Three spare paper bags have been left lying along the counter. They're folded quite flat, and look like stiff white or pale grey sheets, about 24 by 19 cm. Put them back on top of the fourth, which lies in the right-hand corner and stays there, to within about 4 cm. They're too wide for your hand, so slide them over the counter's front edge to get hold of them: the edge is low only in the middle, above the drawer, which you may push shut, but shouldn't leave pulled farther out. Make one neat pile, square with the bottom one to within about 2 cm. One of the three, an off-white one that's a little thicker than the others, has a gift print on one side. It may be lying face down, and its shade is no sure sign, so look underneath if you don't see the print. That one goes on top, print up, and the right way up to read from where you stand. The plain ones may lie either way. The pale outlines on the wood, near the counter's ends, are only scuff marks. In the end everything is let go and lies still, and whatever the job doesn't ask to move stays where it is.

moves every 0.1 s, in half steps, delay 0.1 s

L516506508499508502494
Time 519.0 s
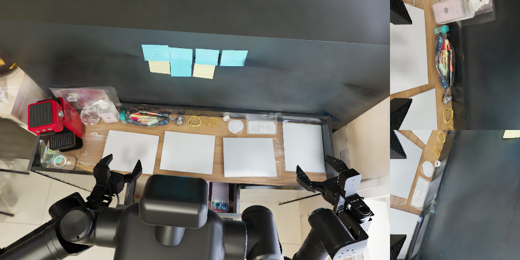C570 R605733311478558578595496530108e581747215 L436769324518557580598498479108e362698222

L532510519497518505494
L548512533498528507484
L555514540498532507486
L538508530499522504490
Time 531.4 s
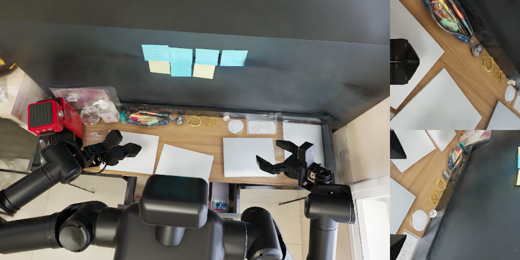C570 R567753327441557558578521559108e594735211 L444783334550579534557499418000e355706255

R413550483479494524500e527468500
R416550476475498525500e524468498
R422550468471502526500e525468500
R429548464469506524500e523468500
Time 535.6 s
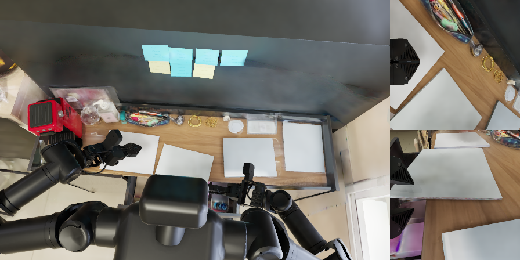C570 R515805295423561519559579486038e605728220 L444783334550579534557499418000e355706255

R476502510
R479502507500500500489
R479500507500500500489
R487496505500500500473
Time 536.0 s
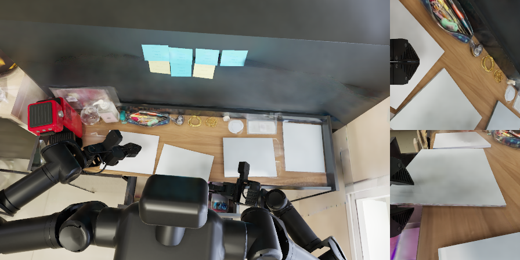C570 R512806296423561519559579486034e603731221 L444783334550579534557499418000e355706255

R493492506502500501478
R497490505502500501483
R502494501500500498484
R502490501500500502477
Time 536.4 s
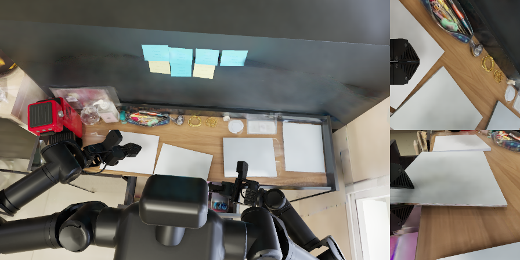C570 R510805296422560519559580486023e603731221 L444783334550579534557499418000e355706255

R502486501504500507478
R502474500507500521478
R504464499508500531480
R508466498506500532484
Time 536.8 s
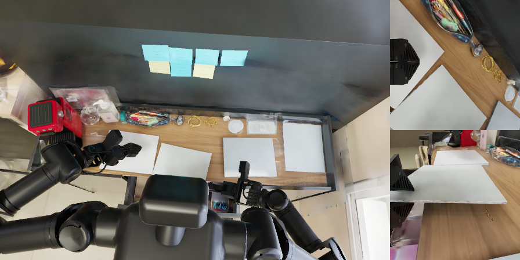C570 R509798297415549521547587489015e603730220 L444783334550579534557499418000e355706255

R508466500508500531488
R506472500506500525491
R506480500505502519494
R504492501502502510500
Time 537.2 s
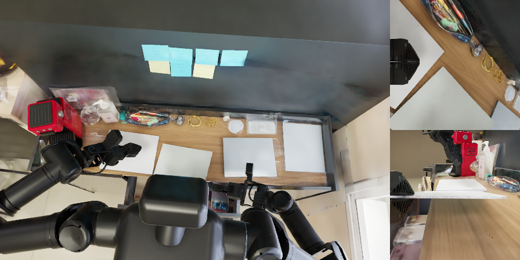C570 R509791297407528523527596494004e603729219 L444783334550579534557499418000e355706255

hold
hold
hold
R510494500499502502497 L502502500501502496500
R523490500499506504497 L506502499502504493500
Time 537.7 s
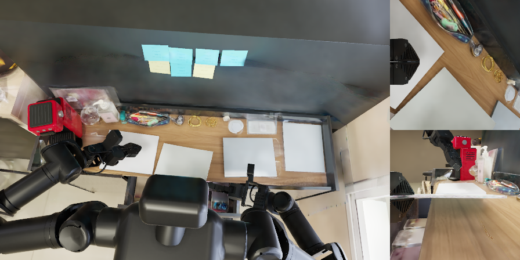C570 R510790297406525524524597494004e603729219 L445783335551579534557499418000e355706255

R529490499499508502497 L503504495502504493500
R529490499499508502497 L505502497502508493500
R518490498 L503504497501504496500
R518490500500506500497 L504504499503504497500
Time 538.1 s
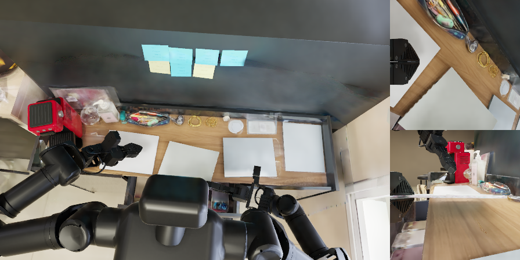C570 R515788297407523528522597492004e604726216 L446783334556576534554498416000e355706253

R523488500500508502497 L508502498503506495500
R526486498499508504497 L507502496502508493500
R526488498499508502497 L505502497502508493500
R527488500499508502497 L505504495502508493500
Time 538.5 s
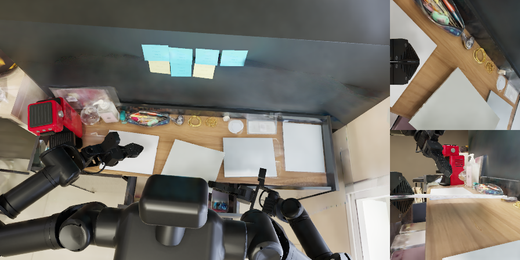C570 R520786296408522533520598491004e604723212 L447783334560573533550498413000e355707252

R525486500499508504497 L505504497502506493500
R527486500499510504497 L505504497502506493500
R520490499500508502497 L503504497501506496500
R520490499500506502497 L505504495501506496500
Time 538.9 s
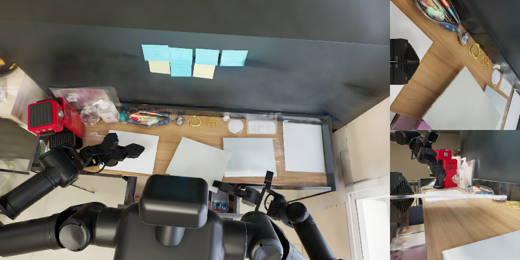C570 R526784296410520539517598489004e604719208 L448783333565569532546497411000e356707252

R523486500499508502497 L507502496502508493500
R527488500499508502497 L507504494502508493500
R526488498499508502497 L505506495503508495500
R527488500499508504497 L507504494502508493500
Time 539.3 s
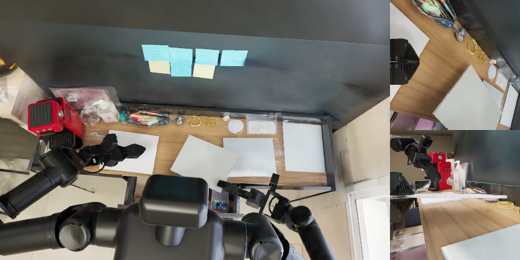C570 R530781296412519543515598487004e603717206 L450783333569566530542497409000e355706253

R527488500499510504497 L505504497502508493500
R529490499499510502497 L505504497503508495500
R518492498499506502497 L503502497503506497500
R518492500499506502497 L505502497503508495500
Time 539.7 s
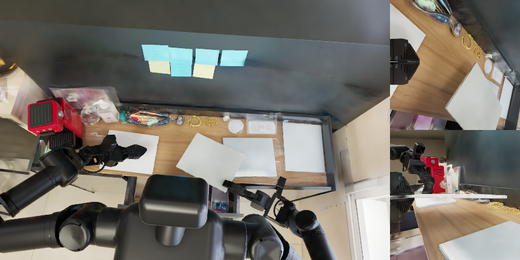C570 R535779296414517548512598486004e602715202 L451784332573563528538497407000e355706255

R523488500497508505497 L507502496504510493500
R529488499497510505497 L505504497504510493500
R529490499497510505497 L505504495502510493500
R529490499497510505497 L507504494502510493500
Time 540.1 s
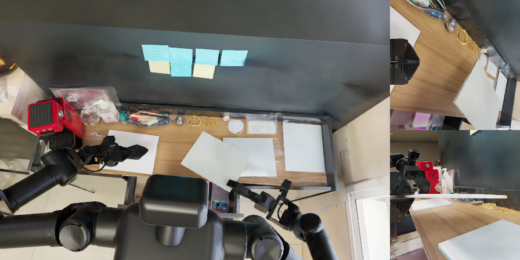C570 R540777296416515552508598484004e601713200 L452784332577558525532498405000e355705259

R529490501497510505497 L507504494504508493500
R529490501497512505497 L505504495502508493500
R529490501495512505497 L505504495503508495500
R527490500496512507497 L503504497503508495500
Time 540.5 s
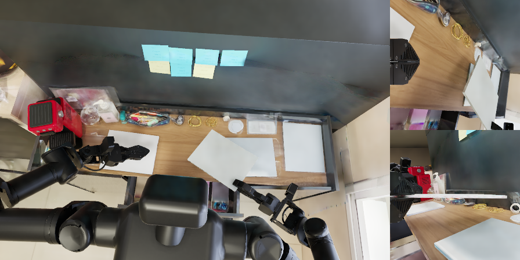C570 R546774297420513559502598480004e600711197 L454784331582553522526499404000e356702267

R529490501496512507497 L505504495503508495500
R525492500496510507497 L502508493501506498500
R525492502494512508497 L500506492
R527490501492514510497 L499504494
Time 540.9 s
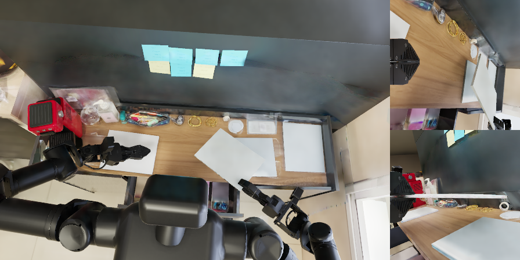C570 R551772297425511565494597477004e599709195 L455784331584550520523499403000e357699273

R529494501492516510497
R525496502494512508497 L499502496
R525494500492512508497 L501500496
R527492501492514510497
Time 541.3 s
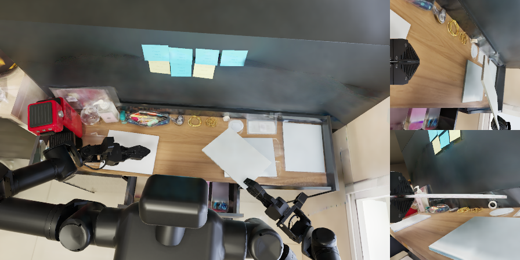C570 R556771298430509571486596474004e598707194 L455785331584550520523499403000e357699274

R529494501492516510497
R523496500492512508497
R521496501494512508497
R523494502494512510497
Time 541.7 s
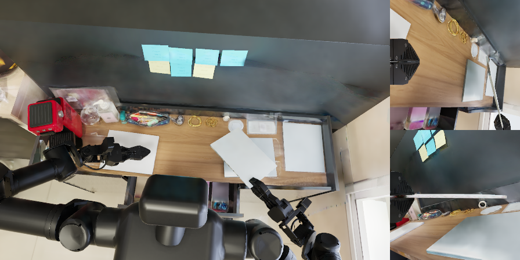C570 R562769298438508578476592471004e597705192 L455785331584550519523499403000e357699274

R523496500494512510497
R518498500494510508497
R514498499493508506497
R515498500495508505497
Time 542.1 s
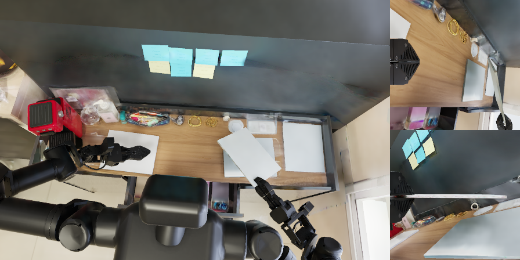C570 R565768299443508582468590469004e596703191 L455785331584550519523499403000e357699274

R515496500495508505497
R513496501495508505497
R511496501497506505497
R509494502497506505497
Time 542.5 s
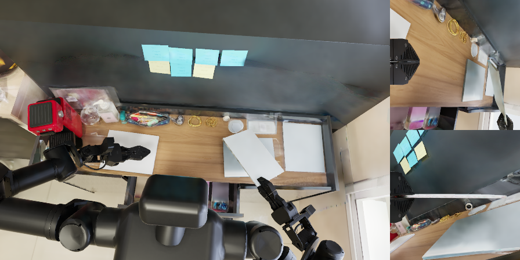C570 R569767299447508585463587468004e596701190 L455785331584550519523499403000e357699274

R508496500497506503497
R508496500499504502497
R506496500499504504497
R506498500
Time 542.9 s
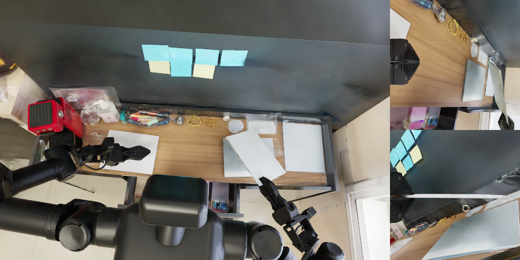C570 R570767299450509586460586468004e595701189 L455785331584550519523499403000e357699274

R504500501499502502497
R504498501497504503497
R504498499
R502496500499502502497
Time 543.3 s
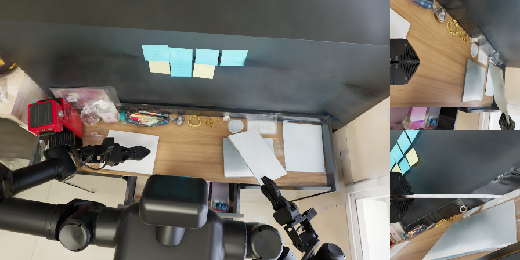C570 R572767299452509587457585468004e595700189 L455785331584550519523499403000e357699274

R502496501
R502498501499502502497
R502498501
R502498501499502502497
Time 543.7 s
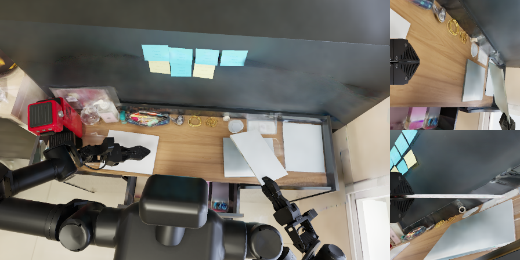C570 R573766299454509588455583468004e595699189 L455785331584550519523499403000e357699274

R502498501
R502498501499502502497
R502498501
R502498500499502502497
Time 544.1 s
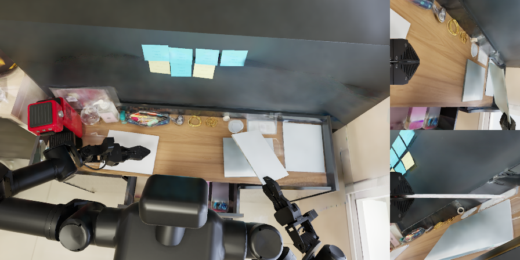C570 R574766299455509589454583468004e595699189 L455785331584550519523499403000e357699274

R502498500
hold
hold
hold
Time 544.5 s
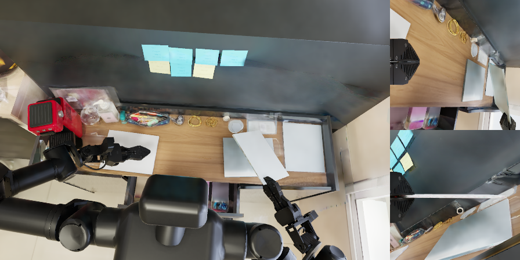C570 R574766299456509589453582468004e595698188 L455785331584550519523499403000e357699274

hold
R511502501502504491497
R521508501502508485497
R518504500503506487497
R519502501505504486497
R524506504504506484497
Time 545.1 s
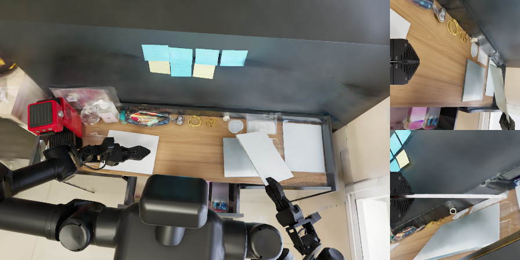C570 R577767299460512591459586470004e592698186 L455785331584550519523499403000e357699274

R528508503504508483497
R525506502504508484497
R525506502506508484497
R525506502506506482497
